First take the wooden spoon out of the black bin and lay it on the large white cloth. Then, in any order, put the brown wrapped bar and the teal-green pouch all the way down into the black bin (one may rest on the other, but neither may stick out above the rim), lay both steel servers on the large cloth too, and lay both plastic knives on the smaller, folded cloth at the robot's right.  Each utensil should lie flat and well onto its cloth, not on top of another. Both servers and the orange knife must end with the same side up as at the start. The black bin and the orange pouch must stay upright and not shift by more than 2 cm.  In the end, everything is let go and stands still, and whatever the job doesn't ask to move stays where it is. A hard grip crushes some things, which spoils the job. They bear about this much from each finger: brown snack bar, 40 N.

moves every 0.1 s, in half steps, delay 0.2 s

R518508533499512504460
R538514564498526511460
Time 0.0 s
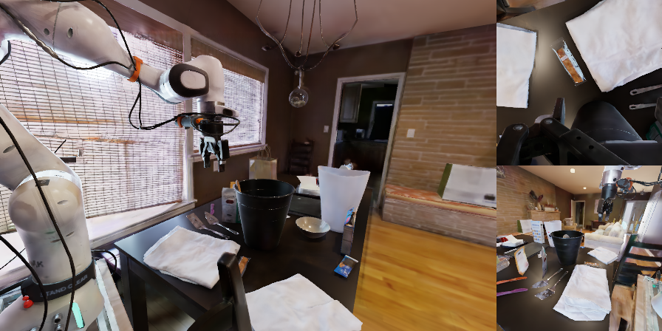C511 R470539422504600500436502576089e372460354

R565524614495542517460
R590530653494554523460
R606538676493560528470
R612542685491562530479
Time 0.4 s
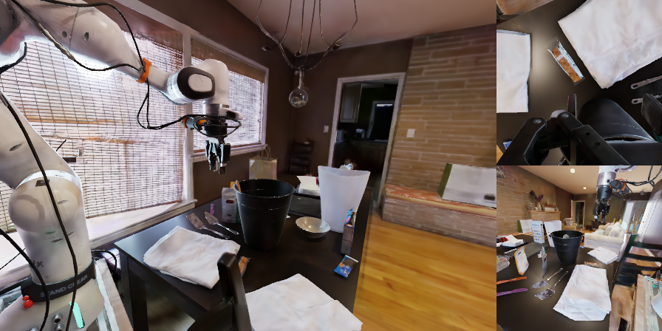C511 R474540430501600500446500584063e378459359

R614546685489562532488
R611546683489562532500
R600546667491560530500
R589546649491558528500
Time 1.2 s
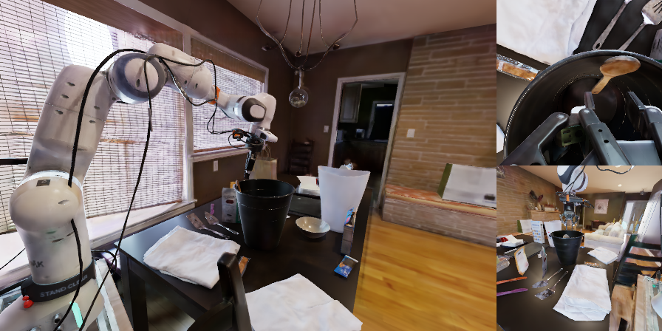C511 R500557475476597502502499600037e423474398

R507484515499506504500
R501482508
R497486505
R496490503
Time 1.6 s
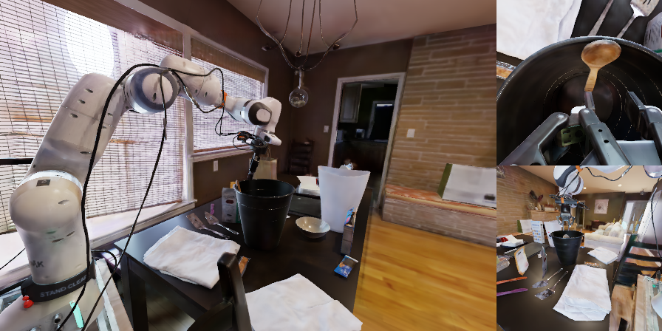C511 R502557478475597502506500600037e428478402

R498494502
hold
hold
hold
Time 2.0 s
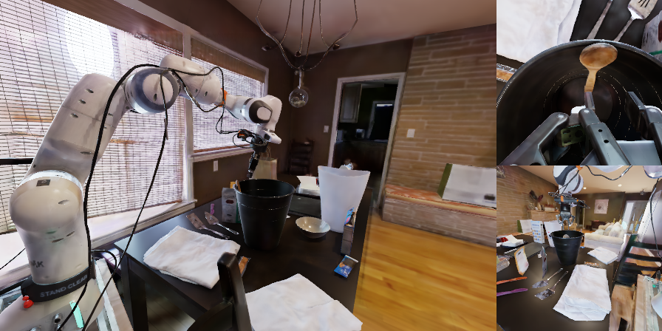C511 R502556478473596502507500600037e428478402

hold
hold
hold
hold
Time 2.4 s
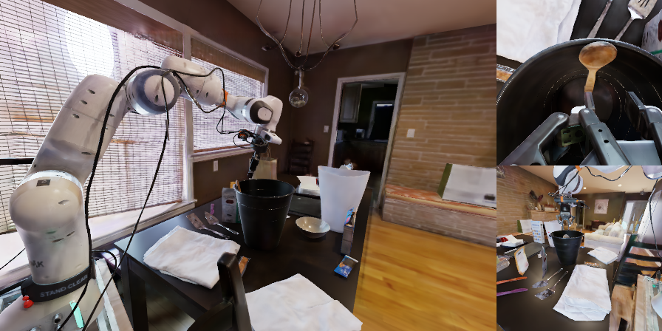C511 R502556479473596502507500600037e429479402

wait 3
R499530496499502508500
R501560494501502516500
R505598493502504524500
R511622492503504530500
R509634492505502530500
R505634495505500528500
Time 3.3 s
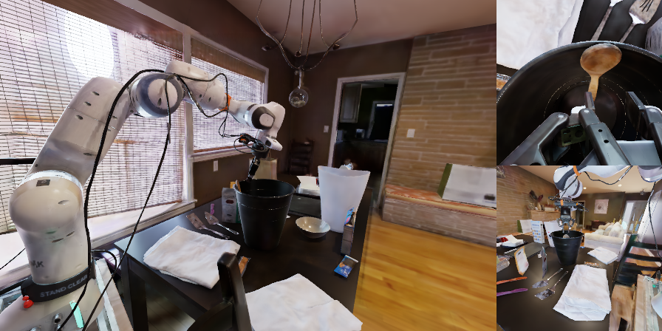C511 R501563478466594502510501600037e432482404

R492616499505498517500
R481596507506496509500
R478566512507496503500
R478548512508496499500
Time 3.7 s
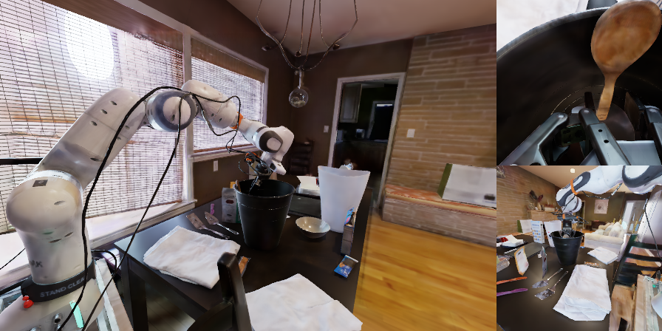C511 R500585476453588502512504599037e439491406

R479534508508496497500
R480530503508496497500
R486520500506496497463
R489512498506496497463
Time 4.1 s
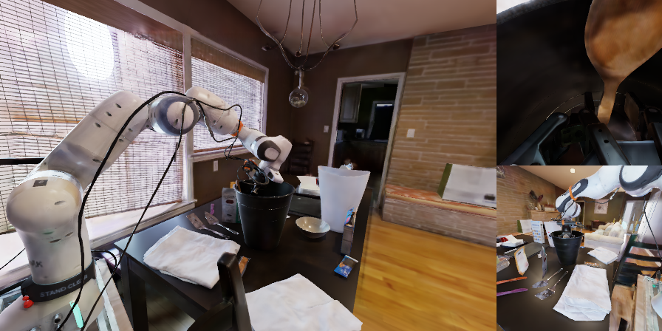C511 R498591478453588503512503599037e440493408

R493506497506498497465
R495502497506498497475
R495502497506498497484
R493502495506496497486
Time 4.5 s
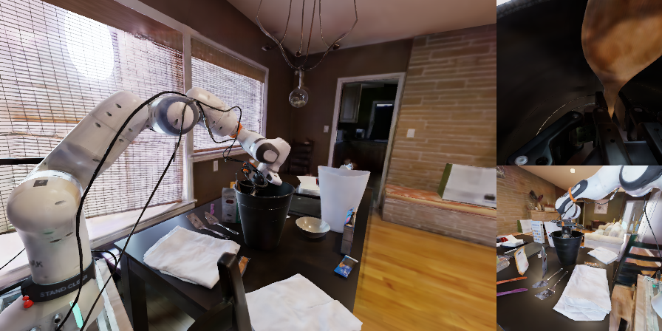C511 R497593478453588503512503599016e440493408

R493502495506496497486
R493502495504498499486
R493502497
R495502497
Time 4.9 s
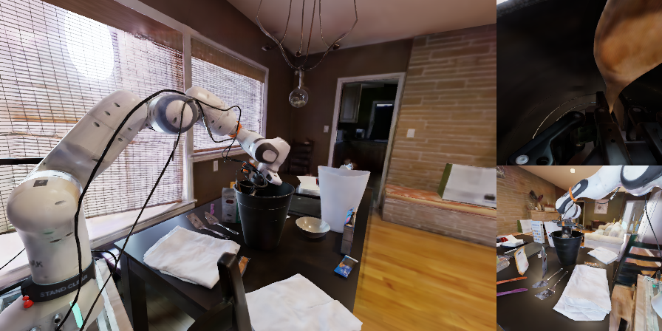C511 R497593478454588504511501599014e439492407

R495502497
R498502498
hold
hold
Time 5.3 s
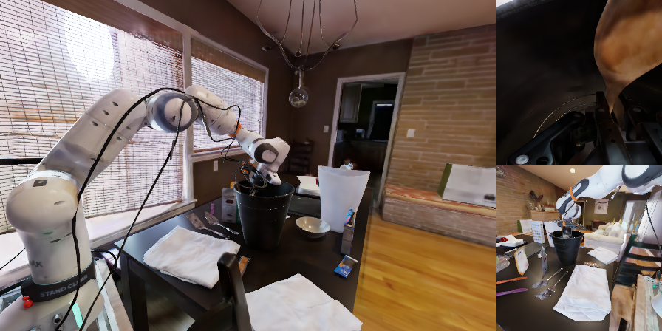C511 R497593477454589505511500599014e439491407

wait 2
R498486502499500496490
R499468504499500492490
R502424510497500480490
R504380513494500468490
R503338506492500455490
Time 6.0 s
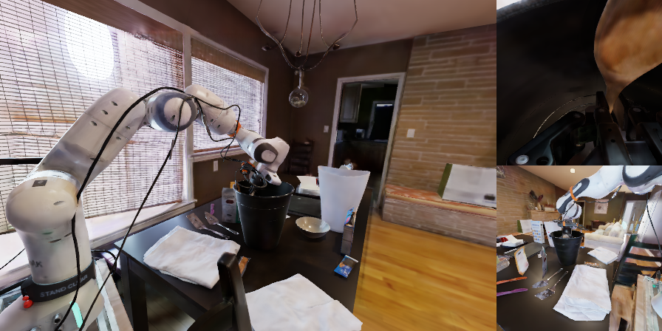C511 R496592478454589505510499599014e438489406

R499312494490502443490
R494316467489504425490
R488330443489506413490
R477354425489506404490
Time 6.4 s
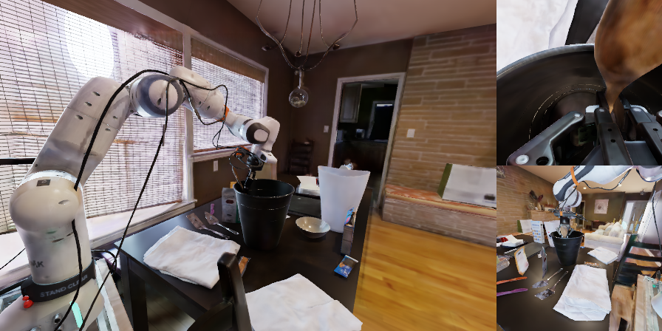C511 R497572481473596503508499600014e427479402

R463372415489504404490
R439396417492508408490
R420412425493510412490
R378442442496518430490
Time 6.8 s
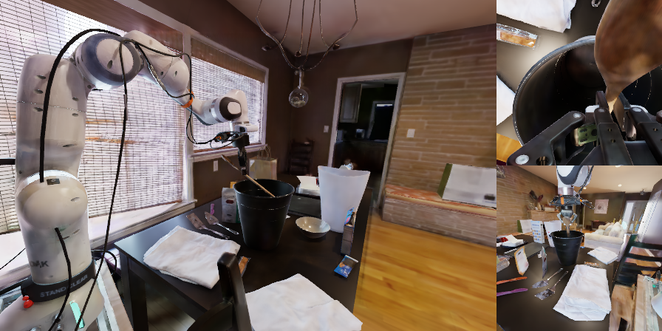C511 R495551473519598496509503600014e406463388

R347466460496524444490
R329490477498530456490
R329502483497534460490
R340526492497536460490
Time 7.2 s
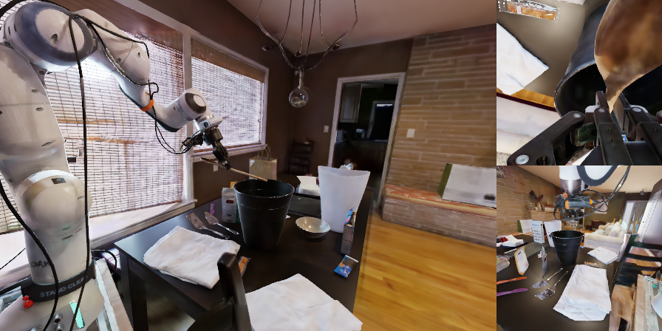C511 R476545466550586488517504598014e389458374

R355546497495538458490
R389584501498530466490
R419616510500520476490
R464646514502514486490
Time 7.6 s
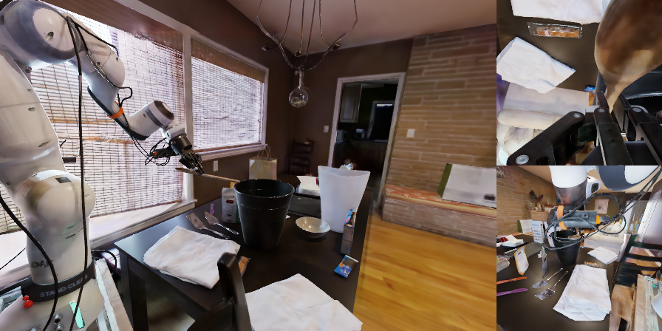C511 R448553463561575475533504594014e382458372

R497664517503510491490
R517676525505506495490
R522682531506504497490
R524686532506504499490
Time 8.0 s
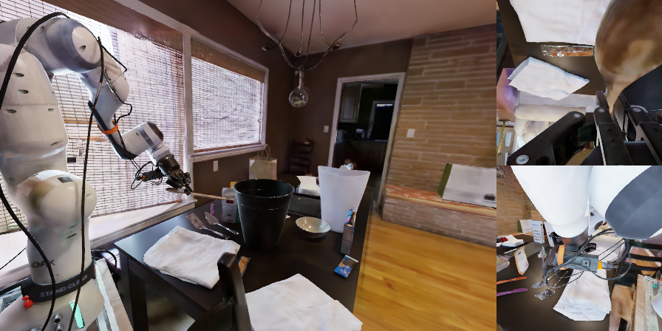C511 R439575460565570470539503592014e386459383

R526688534506504499490
R525678536506504499490
R523666541506504499490
R520634547506504499490
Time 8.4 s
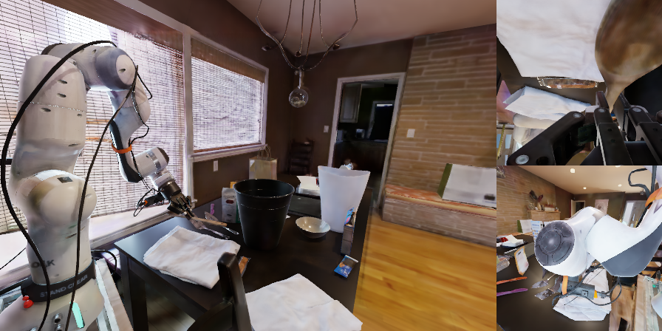C511 R440602458565570470539503592014e397465400

R519604549508502497490
R519572549507502495490
R519550549509500494490
R519528548509500494490e496528537
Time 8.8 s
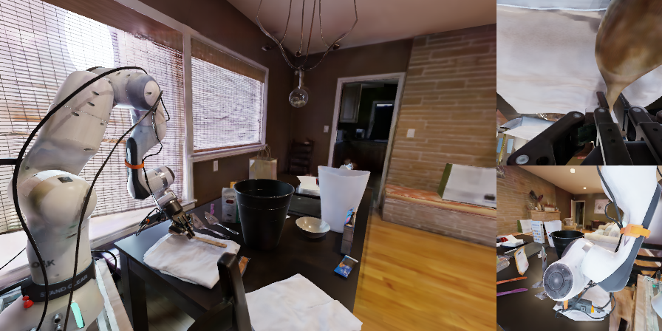C511 R440622458563571469540505591014e406475414

R520514545507500495490e490518526
R520502543507500495490
R517498542507500495490
R517498538507502495490
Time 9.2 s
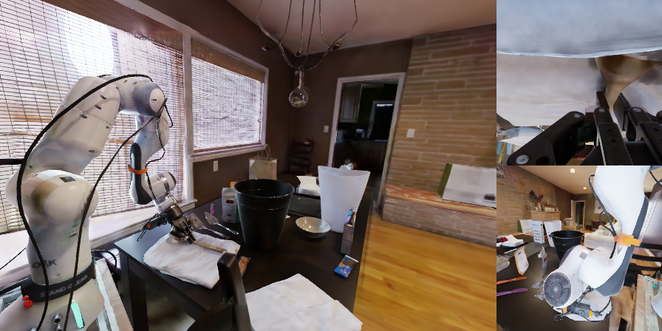C511 R441627459563571469540504592014e407478418

R516498536507502495490
R513500530505502495490
R508504521
R504506510
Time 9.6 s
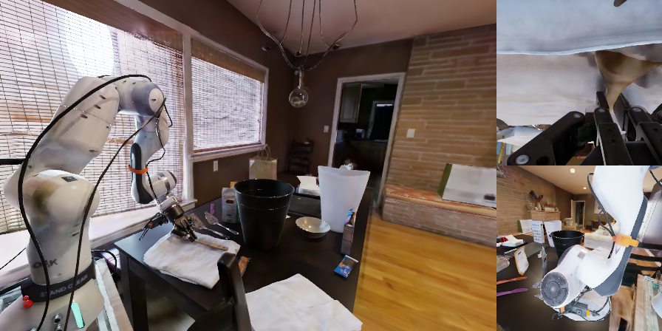C511 R442627462564571470540502592014e406479419

R502504502
hold
R502496498
R502494498
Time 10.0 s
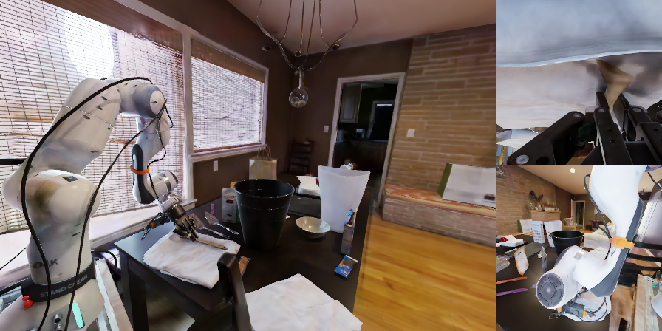C511 R442628464564571471541501591014e406480420

R502494498
R502494498
R502496498
R502496498
R502496498
R502496498
R500496498
R500496498
hold
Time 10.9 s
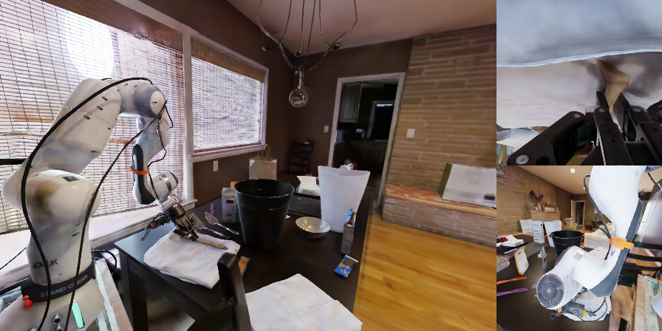C511 R443628464565570471541501591014e406480420

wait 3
R498496498500500502524
R498496498500500502524
R498496498500500502524
R497498496500500502516
R501466504501500504509
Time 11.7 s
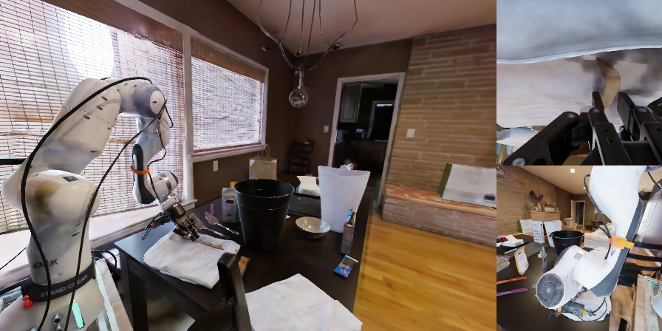C511 R443627464565570471541500591027e406480420

R504434513503502508500
R515416548516506534500e491442424
R522410577529512560500e504438410
R533442606540514578500
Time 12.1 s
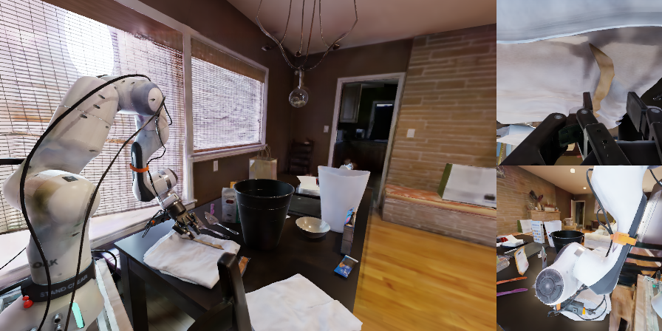C511 R443623466564572472541499591040e406477417

R548474624547516583500
R550524625544514578500
R542566623541512572500
R524580603530508558500
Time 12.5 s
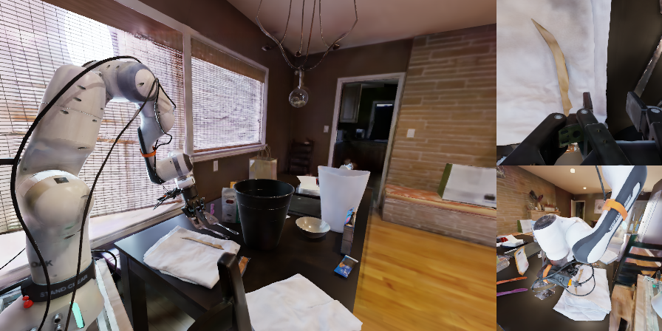C511 R448612481527595485550499586040e410472406

R512580589522506545500
R504560566515504528500
R499538551509502517500
R498522537506502509500
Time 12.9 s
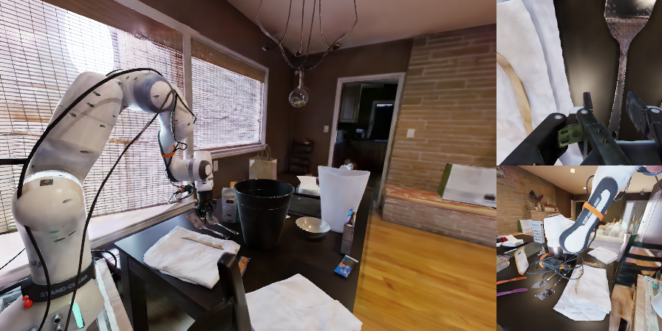C511 R452620490504600497554501584040e421477407

R499514529505500507500
R502512524505502505500
R503512520503502506500
R505514517
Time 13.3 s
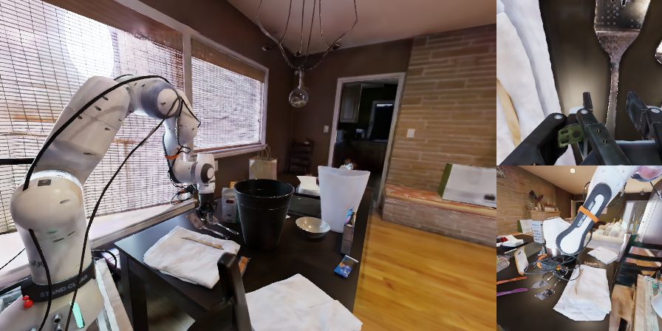C511 R451622492502600498554500584040e424480409

R504512511
R503510508
R502504502
hold
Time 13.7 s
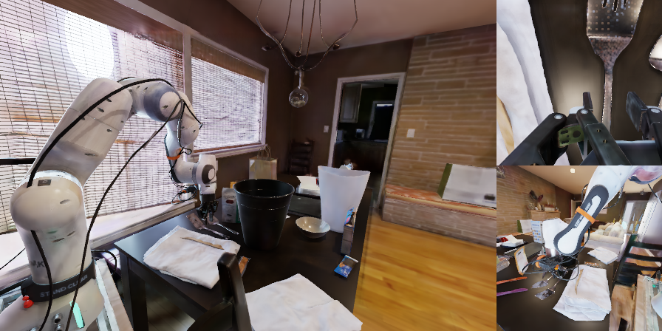C511 R451623495500600499555501584040e425481410

R502496498
R502496498
R499496496
R499496496
R499496496
R499496496
R499496496
R499496496
R499496496
R499496496
R499496496
R499498496
R499498494
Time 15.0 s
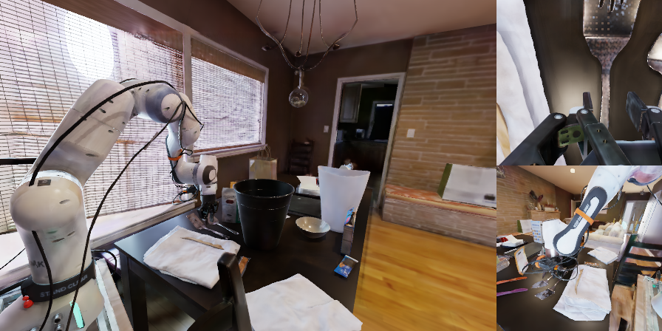C511 R452623495500600499555501584040e425482410

R499500494
R499500496
hold
hold
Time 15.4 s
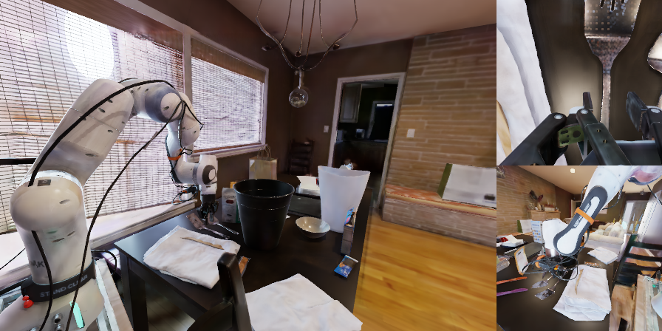C511 R451623495500600499555501584040e425482410

hold
R499518504
R497534509
R497544509
R498554513
R500554512
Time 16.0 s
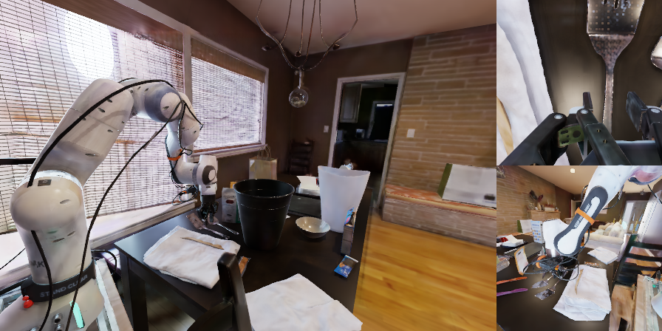C511 R451624494500600499555501584040e425482410

R502550514
R505540515
R505534517
R505528519
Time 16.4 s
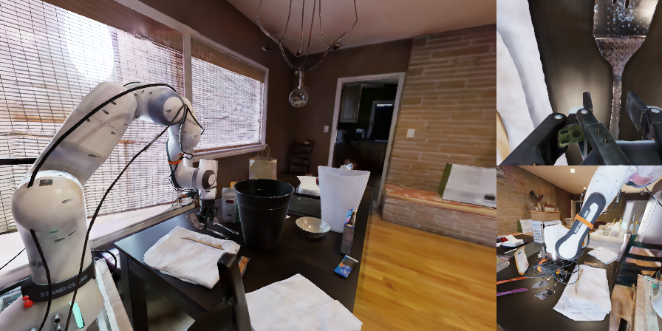C511 R451629493499600499554502584040e426484412

R506528521
R508528521
R508530521
R508530521
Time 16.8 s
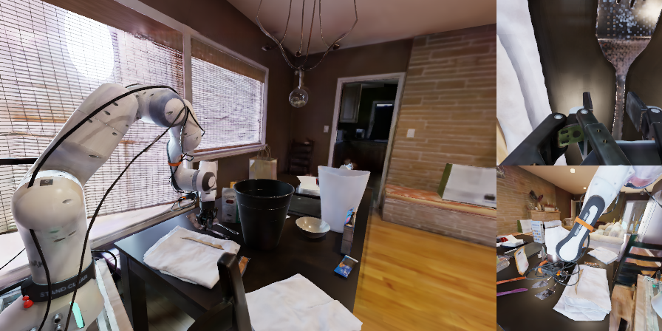C511 R450631493499600499554502584040e427485413

R508528521
R506526521
R506524521
R505522519502502498460
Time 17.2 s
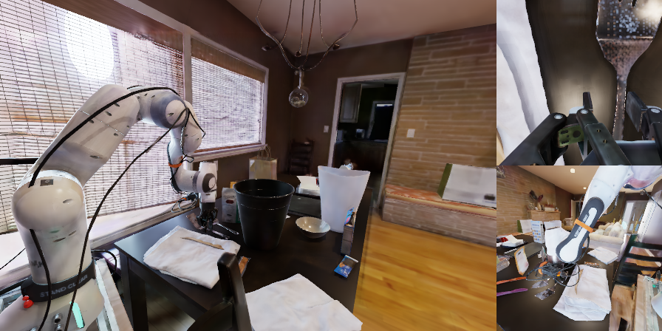C511 R451632493499600499554502584040e427486414

R505520519502502498460
R507518519502502498462
R507518519502502498472
R505518517502502498481
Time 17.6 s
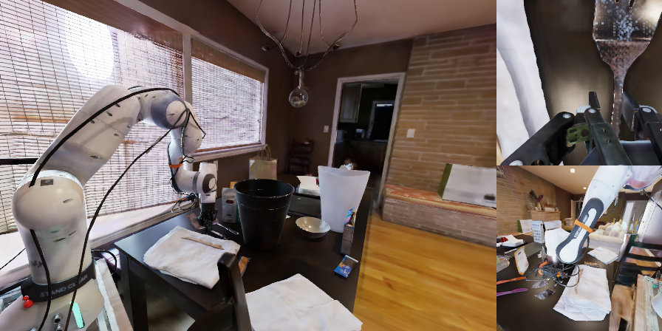C511 R451633493499600499554502584024e428487414

R505518515502502498489
R502518512500502500490
R499518508500502500490
R497518505
